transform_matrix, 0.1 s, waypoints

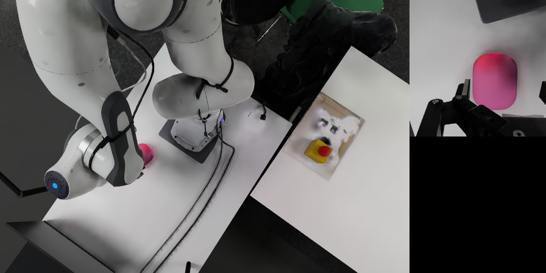R -107 -274 95, 9 26 -96, 95 -30 1, 88. Camera 89 -130 954, -4 6 -100, 83 56 0
matrix: 0.284 0.954 0.092 -0.107 0.917 -0.298 0.264 -0.274 0.280 0.009 -0.960 0.095; gripper: 0.088

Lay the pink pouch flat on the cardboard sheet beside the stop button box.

matrix: 0.284 0.955 0.090 -0.110 0.917 -0.298 0.265 -0.276 0.280 0.007 -0.960 0.081
